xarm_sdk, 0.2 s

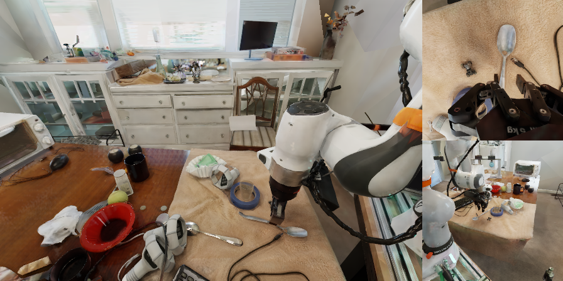R 387 166 63, 1 -1 -100, -15 99 -1, 41. Camera 386 529 525, 44 -73 -53, -86 -51 -1
arm.set_servo_cartesian([387.2, 165.7, 62.7, -179.6, 0.3, -171.6])
arm.set_gripper_position(391)

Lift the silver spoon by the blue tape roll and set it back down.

arm.set_servo_cartesian([387.7, 165.0, 44.5, -179.9, 0.0, -172.2])
arm.set_gripper_position(385)
